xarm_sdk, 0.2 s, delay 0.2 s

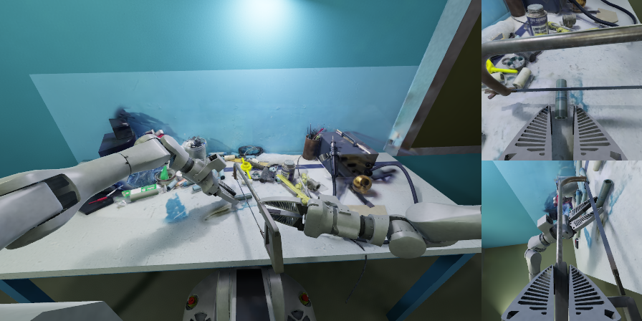R 171 -46 159, 33 94 -2, -12 2 -99, 25. L 356 51 24, 16 -62 -77, -96 -26 1, 41. Base. Camera -234 27 577, 84 -1 -54, -2 -100 -1
right.set_servo_cartesian([171.1, -45.5, 159.4, -91.2, 7.2, -19.3])
right.set_gripper_position(180)
left.set_servo_cartesian([355.7, 50.7, 23.9, 179.4, -39.8, -74.4])
left.set_gripper_position(291)
base.move(0.0, 0.0, 0.0)

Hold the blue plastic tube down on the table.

right.set_servo_cartesian([170.8, -44.8, 172.3, -92.8, 2.5, -16.0])
right.set_gripper_position(0)
left.set_servo_cartesian([348.0, 64.9, 50.7, 179.9, -39.6, -74.8])
left.set_gripper_position(384)
base.move(-0.1, -0.2, 0.0)
